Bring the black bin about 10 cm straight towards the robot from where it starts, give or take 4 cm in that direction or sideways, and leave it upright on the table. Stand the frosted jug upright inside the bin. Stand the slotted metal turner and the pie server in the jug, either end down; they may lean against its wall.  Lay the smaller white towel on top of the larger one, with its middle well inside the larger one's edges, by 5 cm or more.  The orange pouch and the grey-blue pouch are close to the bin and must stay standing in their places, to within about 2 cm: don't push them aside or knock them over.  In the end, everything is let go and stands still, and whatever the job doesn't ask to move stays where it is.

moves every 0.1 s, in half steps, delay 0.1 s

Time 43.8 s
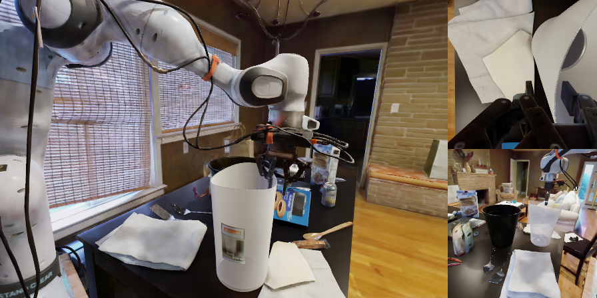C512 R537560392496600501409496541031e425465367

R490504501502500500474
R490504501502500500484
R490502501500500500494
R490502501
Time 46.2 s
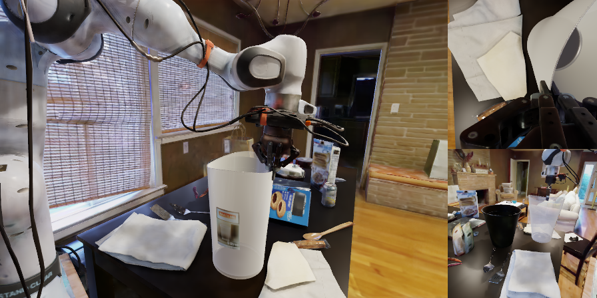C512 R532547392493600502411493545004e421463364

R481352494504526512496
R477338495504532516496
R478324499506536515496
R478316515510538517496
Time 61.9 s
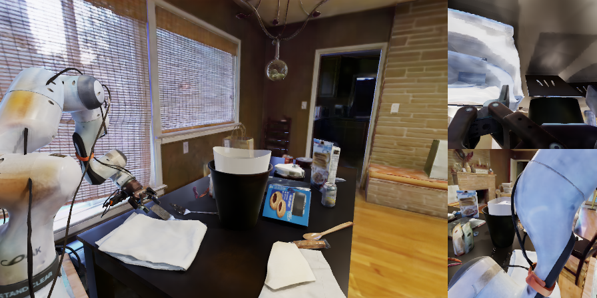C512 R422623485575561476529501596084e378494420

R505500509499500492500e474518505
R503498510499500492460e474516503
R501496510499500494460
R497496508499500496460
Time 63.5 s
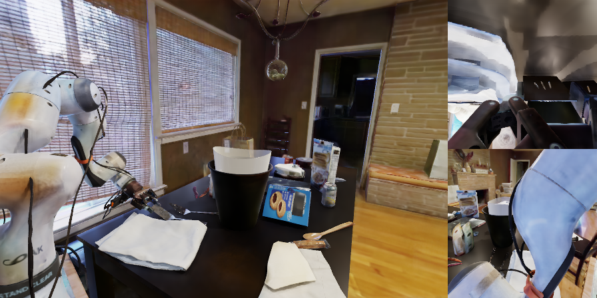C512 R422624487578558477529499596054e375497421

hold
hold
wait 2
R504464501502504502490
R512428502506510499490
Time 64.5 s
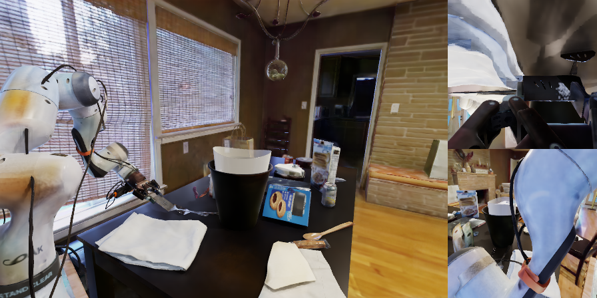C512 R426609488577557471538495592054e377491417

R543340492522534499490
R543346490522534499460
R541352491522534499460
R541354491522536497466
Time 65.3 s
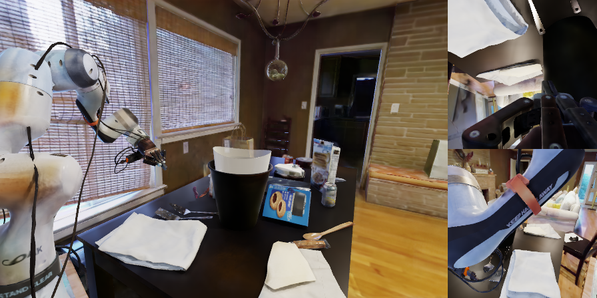C512 R435574488570560460559484579000e382479408

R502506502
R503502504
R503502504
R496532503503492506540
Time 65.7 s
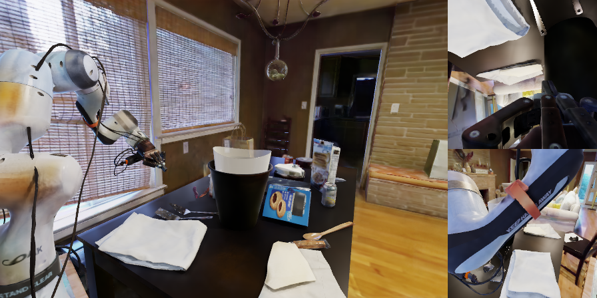C512 R435575487570559460558485580000e382480409

R488562502504484512540
R484580500502480516540
R481592494501474520540
R481596492499472524540
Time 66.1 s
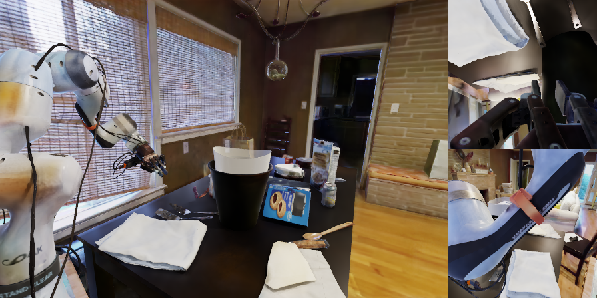C512 R432583488570562464555486583028e382480409

R483588494499472524540
R483588492501472524536
R483584494501472522527
R485578492501472522517
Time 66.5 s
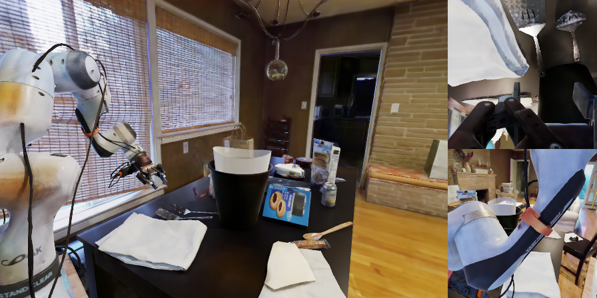C512 R429597488566570472546492589066e383480409

R491554493500478516508
R493546495500480514500
R494540499502482512500
R494538501501482510500
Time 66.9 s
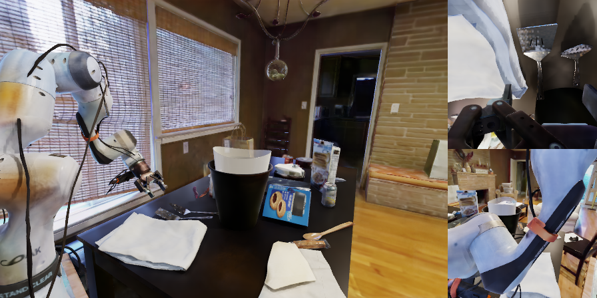C512 R427606487562575477539496592079e384480409

R496536499501484510500
R496532501501484508500
R498528500501486508500
R500526502501486506500
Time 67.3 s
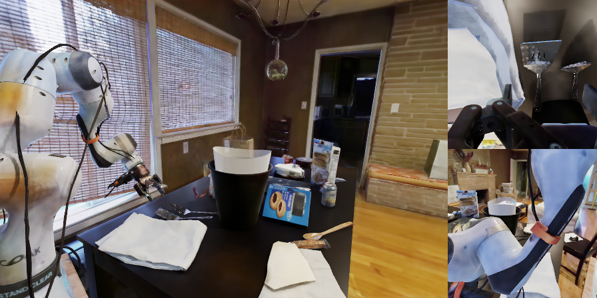C512 R425610487560578480534498594079e385480409

R500526502501488506500
R500526502501488506500
R500524502501490506500
R502520502501490504500
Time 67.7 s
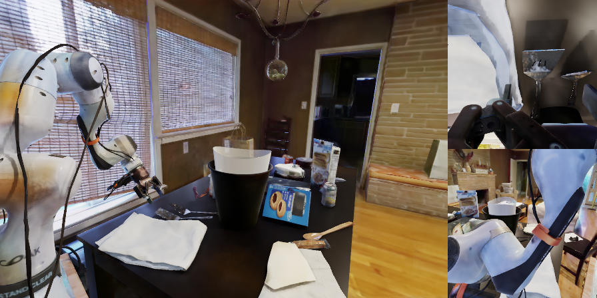C512 R425613486559579482531499595079e385480409

R504514501500492502500
R504510503500492502500
R504510503502494502500
R504508503502494502500
R504508503502494502500
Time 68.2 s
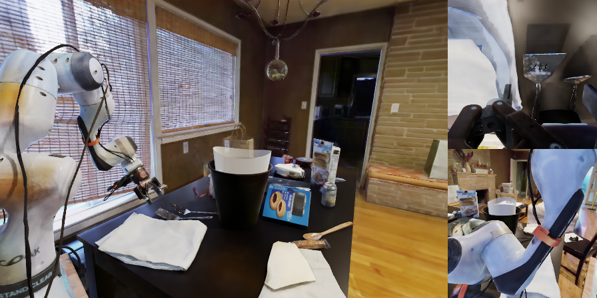C512 R424614486558580483530499595079e385480410

R504508501
R502504500
hold
hold
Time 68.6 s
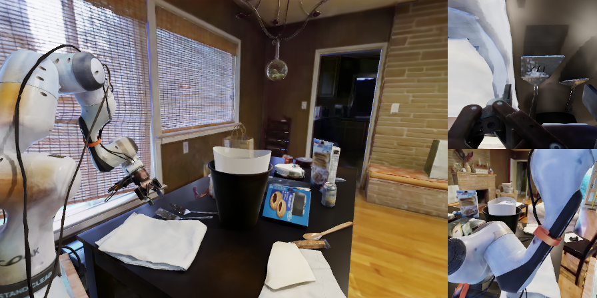C512 R425615487558580484528499596079e386480410

hold
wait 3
R506508497496500488500
R510520497493500477500
R513532494490502467500
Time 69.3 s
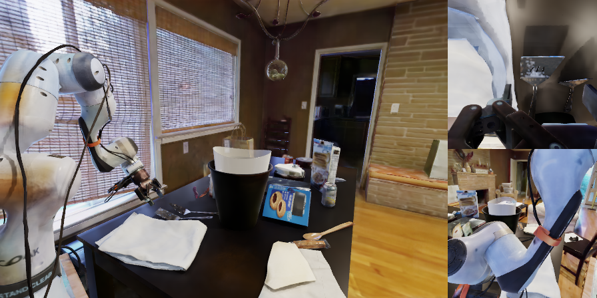C512 R425615487559579485527499596079e386481410

R513542494487502459500
R516544502487502459500
R519540510489502461500
R520530513491502465500
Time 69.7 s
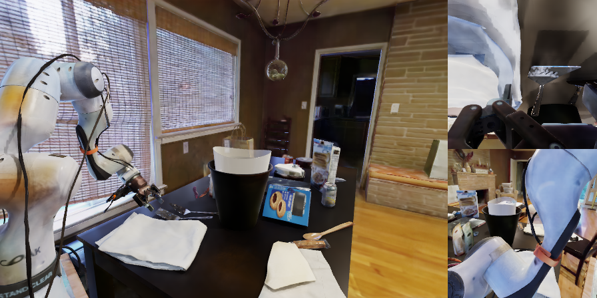C512 R426621483570569480526501596079e382487415

R518522516494502473500
R514516516497502480500
R512514517498502486500
R510510515500502488500
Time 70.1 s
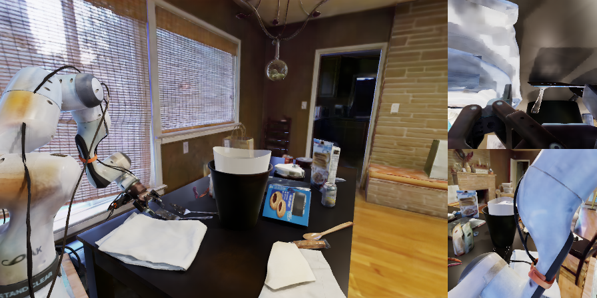C512 R427626484575562478527501596079e378494419

R510506511501500490500
R507506509501500490500
R507502509499500490500e473522508
R505500509499500492500e474520505
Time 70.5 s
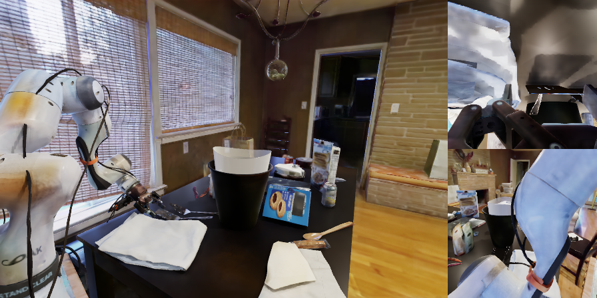C512 R428627484576561478527501596079e378495421

R503500510499502492500
R501502508499502494500
R501502508
R501502504
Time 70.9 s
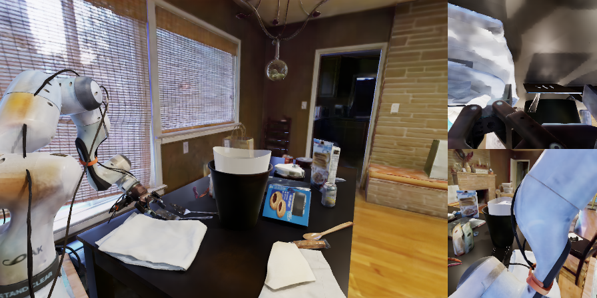C512 R429627485578559479526500597079e376496421

hold
hold
hold
hold
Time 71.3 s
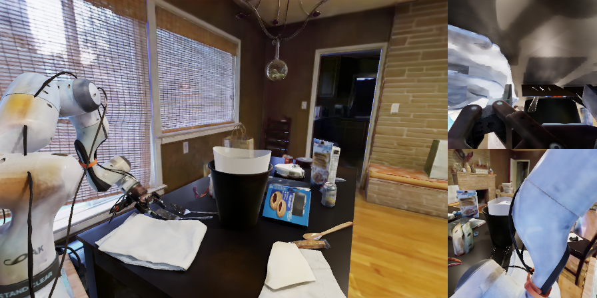C512 R429628486578558478527500596079e374498421

hold
R500498498500500502460
R500498498500500502460
R500498498500500502460
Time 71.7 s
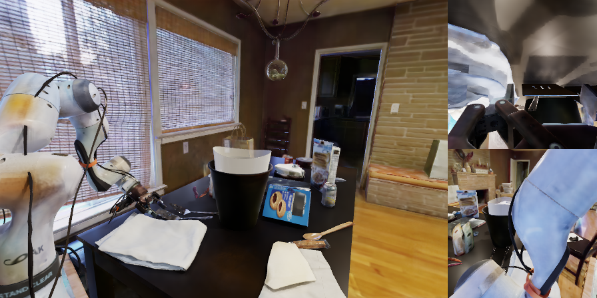C512 R429627485578558478527500596069e374498421

R500498498500500502460
R500498498500500502460
R500498498500500502460
R500498498500500502460
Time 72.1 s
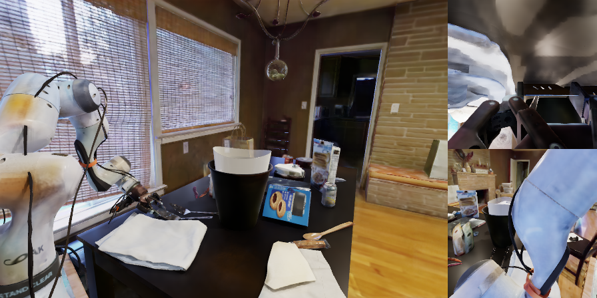C512 R429627485578558478527500596054e374498421

hold
hold
hold
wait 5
R498502498
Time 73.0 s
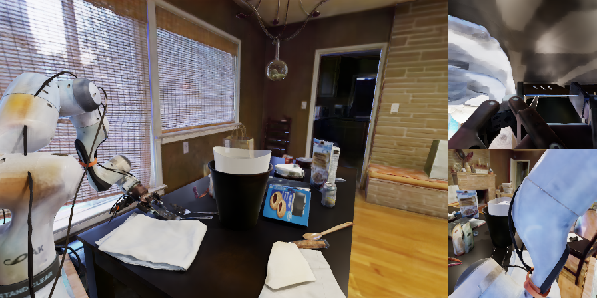C512 R429627485578558477528500596054e375498421

hold
hold
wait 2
R498464502504504499490
R501428504508510501490
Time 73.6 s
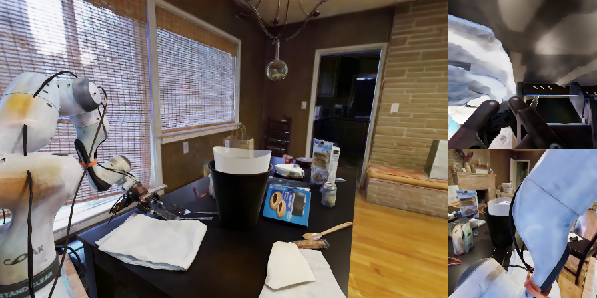C512 R429627485578559478527500596054e375497421

R506384503515522504490
R514352498521532505490
R526336495523536505490
R533332490525538505490
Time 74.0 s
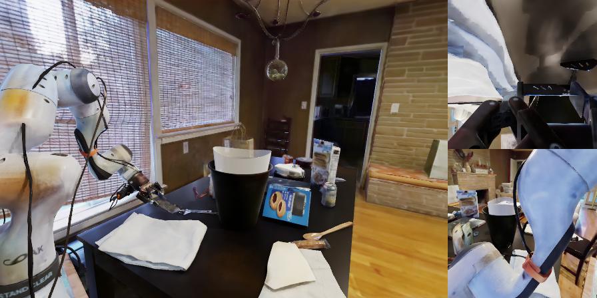C512 R429613487574562476536494593054e378489416

R538338485525538505490
R540346483523538505490
R540350485523538505490
R539354489525538503490
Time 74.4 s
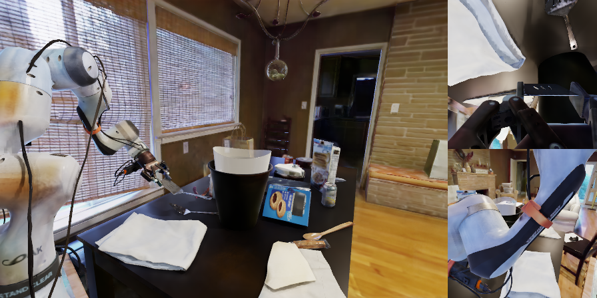C512 R436588487567569471552484584054e384477406

R542352494525538503490
R542352500525538503490
R547354508526538501490
R550356514526538501490
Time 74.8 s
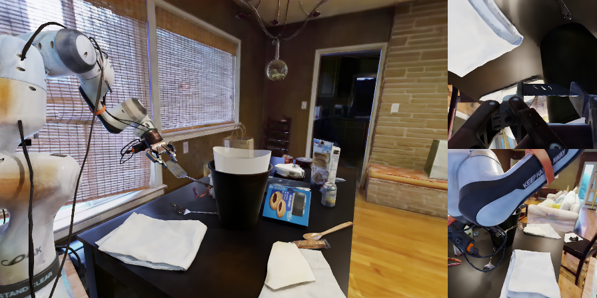C512 R443566486559575470566476571054e389470397

R557360521526536501490
R562364528526534501490
R569368535526532499490
R572372541526530499490
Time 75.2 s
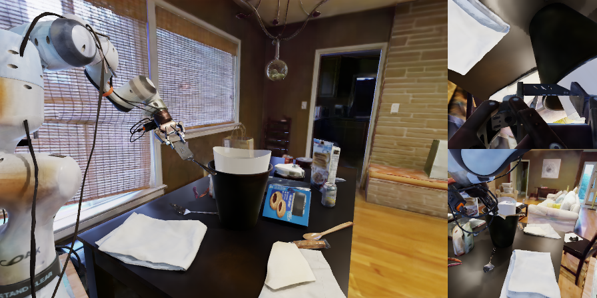C512 R453545488553580472576469556054e393467392

R577378550526528499490
R578382556526524499490
R585388565526522499490
R592396572526520497490
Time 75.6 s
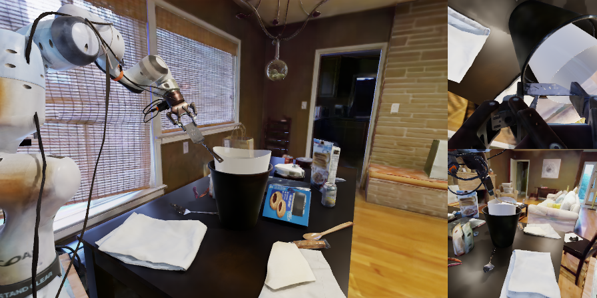C512 R465525492549585479583462541054e397467392

R590420573524518497490
R586442569522516499490
R579458566520516499490
R554476555514512498490
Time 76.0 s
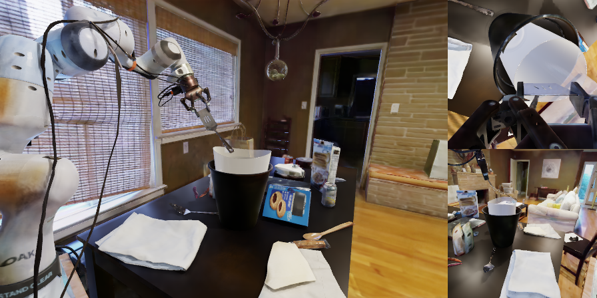C512 R479512498546588489587458527054e401470397

R559496547516512500490
R564512540519514506490
R571520537523514507490
R578536526525518509490
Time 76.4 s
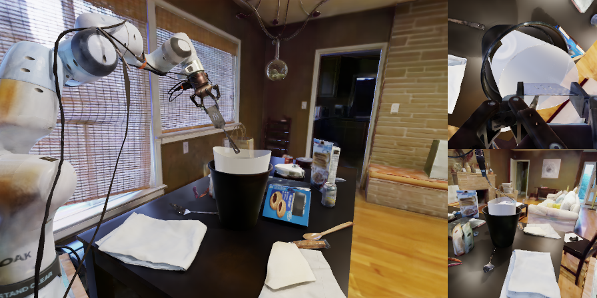C512 R489510501542590494590459517054e406473400

R577550518526518511490
R568562513524520513490
R557574507524522515490
R553582501524522515490
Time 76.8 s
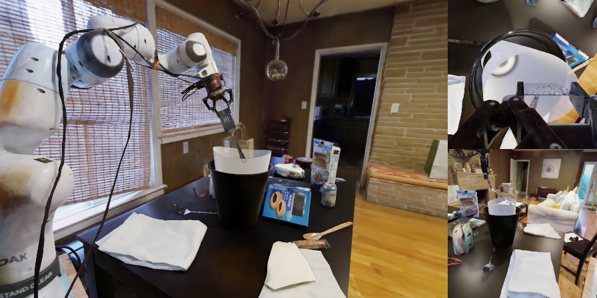C512 R502514500536593503593464505054e412474400

R546586498524522517490
R539590493522524517490
R535590487523524519490e506502499
R530590486521524519490e506502501
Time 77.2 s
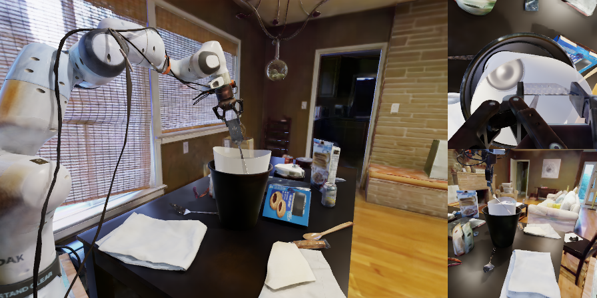C512 R512526497529595511596472491054e415474398

R515568494516518514490
R514570498512516515490
R515576504512518515490
R522588501515520518490
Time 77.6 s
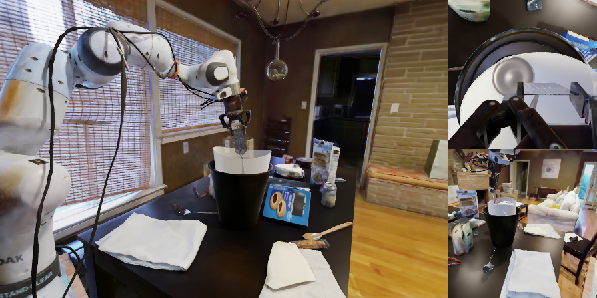C512 R517536493521596516596482480054e417474397

R523576505510518513490
R525584509508518513490
R522590517506520515490
R523600523506522517490
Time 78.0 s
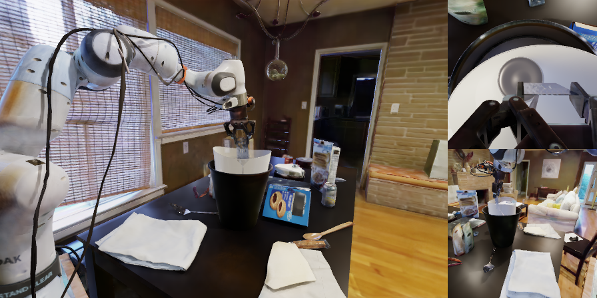C512 R521545489515597520595491470054e420476398

R519584524506518513490
R515584524503514508490
R507576525503510504490
R499574524501506504490
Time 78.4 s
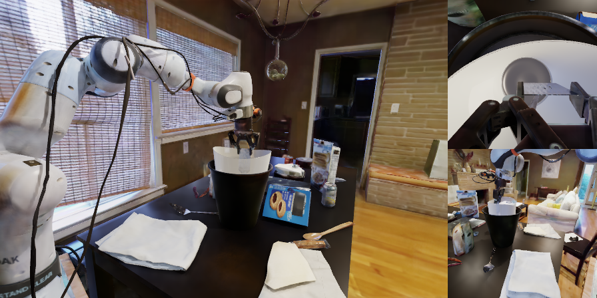C512 R524557488510597521593498463054e424479400

R495570523500506502490
R495562521
R496554519
R494540519
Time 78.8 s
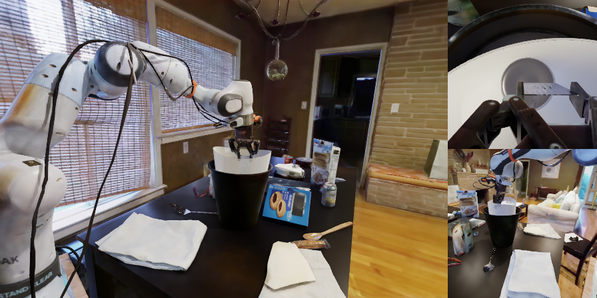C512 R524564489510597521592499462054e424481402

R494536519e497520525
R494534519e495520525
R494536519
R496538517
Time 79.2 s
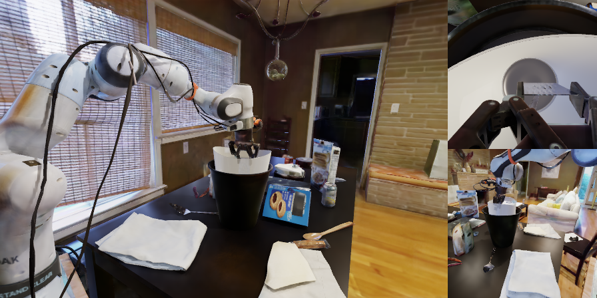C512 R524567488509597522592501460054e425482402

R496534517
R496532517
R496528517
R496524517498500498514
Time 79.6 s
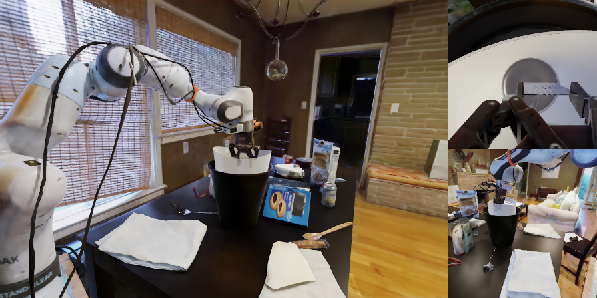C512 R524570488509597522592501460054e425482403

R494522517498500498513
R496520519498498498513
R496518519498498498505
R496518519
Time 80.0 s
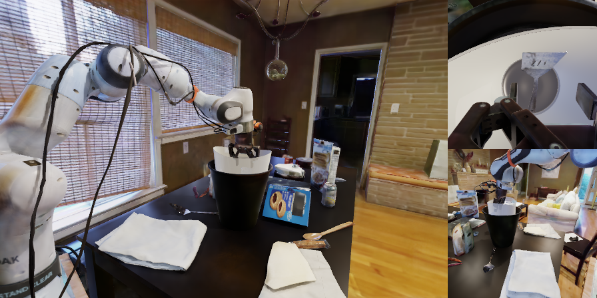C512 R524570488509597522592501460067e424482403

R496518519
R496518517
R500514514
R503508510
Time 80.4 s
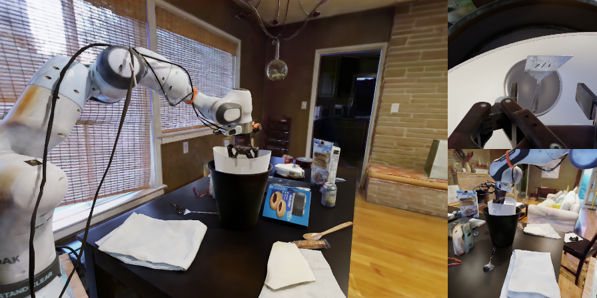C512 R523572490509597522592501460066e424483404

R507500505
R506496501
R504494497
R500496498
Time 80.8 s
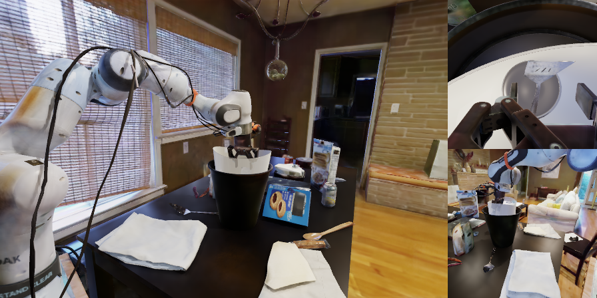C512 R524573491510597521592499461066e424485406

hold
R496500499
R496502497
R496500497
R496500497
R496502497
R496502497
R496500499
R496500499
R496500501
R496500501
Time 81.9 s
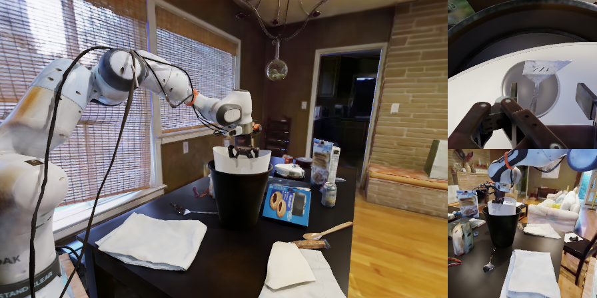C512 R524573490510597521592499460066e424485406

hold
hold
hold
hold
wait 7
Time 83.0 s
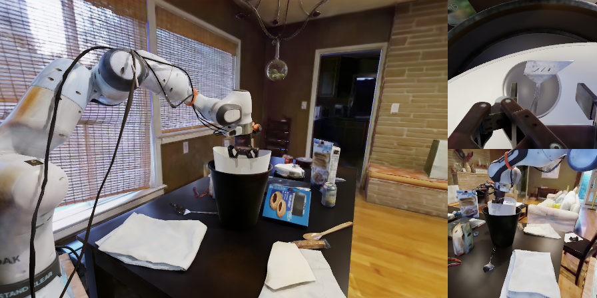C512 R524573491509597521592500461066e424485405

hold
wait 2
R491456491498494498514
R486412484496488499514
R471380482489476493511
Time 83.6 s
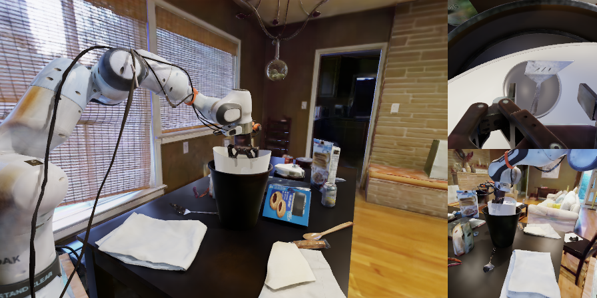C512 R523571491509597522592500462075e424483405

R461364481483464490500
R451372492478456485500
R444388505474454483500
R438416518471454482500
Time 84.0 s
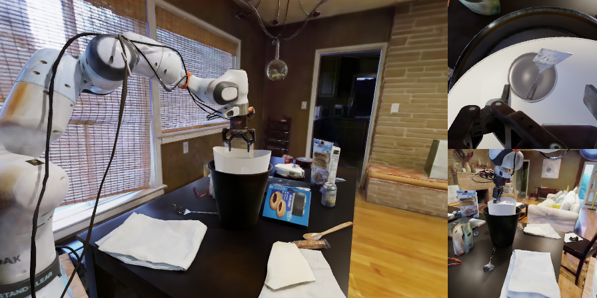C512 R516552489507598518598497479081e420477399

R435436529471454480500
R434464535471454478500
R433482539471456478500
R453494528477468481500
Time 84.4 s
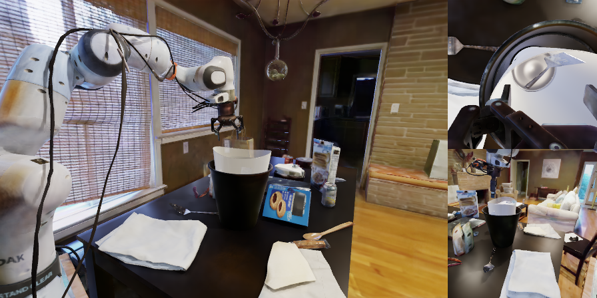C512 R504542493510599509599489505081e415475399

R455510526479470481500
R455522524479468481500
R464524517482472482500
R458538518482470482500
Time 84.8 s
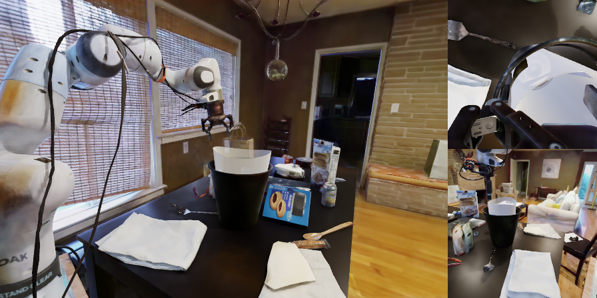C512 R494543498516599503596484523081e411475400

R456550516481468480500
R466548515483470482500
R463558511485470480500
R465564509485466480500
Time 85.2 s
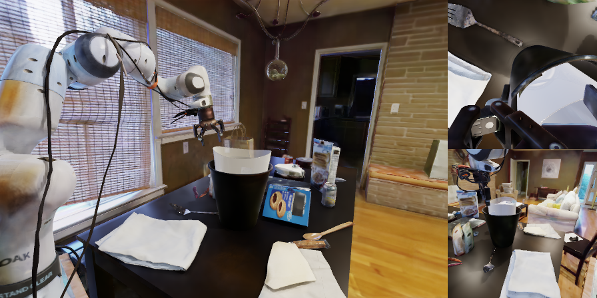C512 R486549501521598497590482539081e407475402

R471560506487470481500
R468566502485468482500
R468568500485466482500
R471564498487468481500
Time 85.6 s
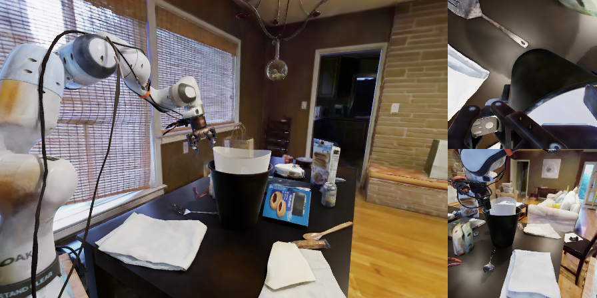C512 R479560502527596493582481554081e404475403

R469568498487466481500
R469572496487466481500
R473566495487468481500
R473570495487466481500
